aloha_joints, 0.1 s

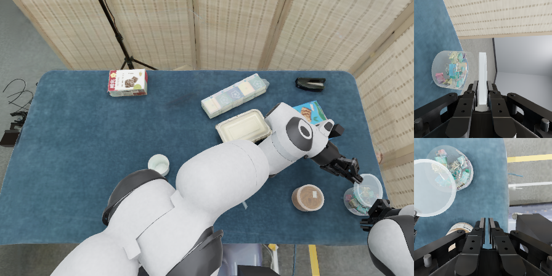R joints -19 -28 -24 -164 -16 138 18, 261 -468 168, 1 0 -100, -100 3 -1, 6. L joints -40 60 -12 -68 -76 118 -12, 396 -474 136, -50 -81 -29, -15 -25 96, 12. Camera 244 -36 821, 35 2 -94, 6 -100 0
[-0.697, 1.043, -0.217, -1.194, -1.319, 2.059, -0.206, 0.14, -0.327, -0.483, -0.427, -2.866, -0.280, 2.402, 0.317, 0.07]

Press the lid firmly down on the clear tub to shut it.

[-0.709, 1.054, -0.221, -1.180, -1.321, 2.072, -0.213, 0.00, -0.333, -0.467, -0.441, -2.857, -0.291, 2.405, 0.287, 0.07]
